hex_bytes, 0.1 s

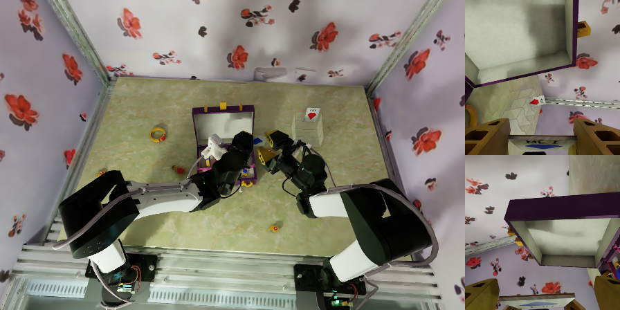R 109 641 385, -61 6 79, -16 97 -19, 67. L 48 624 380, 38 22 90, 16 -97 17, 47. Camera 784, 1 88 47, 100 -1 0

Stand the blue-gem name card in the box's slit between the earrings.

8087FE7C28008008005497FF807801800800800961
